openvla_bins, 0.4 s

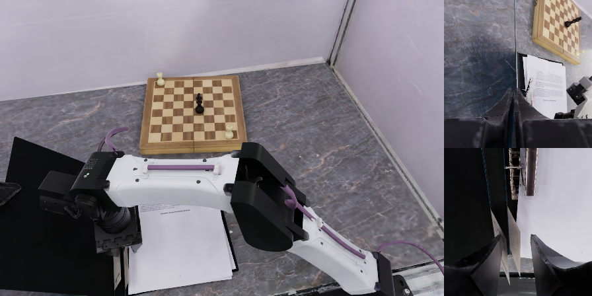R -198 201 688, -9 44 89, 97 -16 17, 33. L -393 73 628, 13 -45 88, 75 -54 -39, 2. Camera 717, 1 -63 -77

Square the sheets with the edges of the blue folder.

128 128 128 129 126 129 90 128 128 128 128 128 128 0
